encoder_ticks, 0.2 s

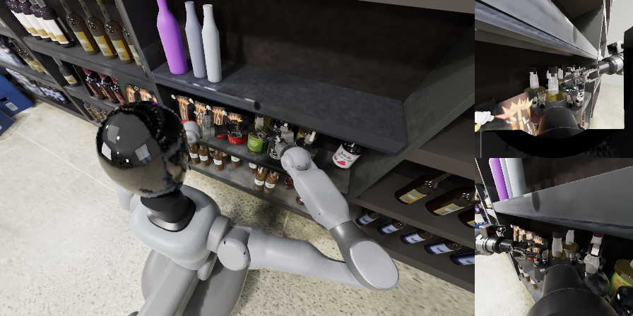R joints -99 -19 80 120 106 -19 0, 538 -100 740, 69 66 -31, 69 -72 1, 58. L joints -4 -35 29 -120 -82 25 -11, 540 -29 707, 64 -75 -16, -76 -65 0, 57. Camera -107 -260 1367, 54 25 -80, 42 -91 0
927,1827,2959,3416,3256,1831,2053,58,2004,1652,2374,679,1113,2328,1922,57

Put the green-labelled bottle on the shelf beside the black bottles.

976,1955,2953,3510,3226,1760,2062,58,2044,1733,2361,574,1096,2297,1898,58
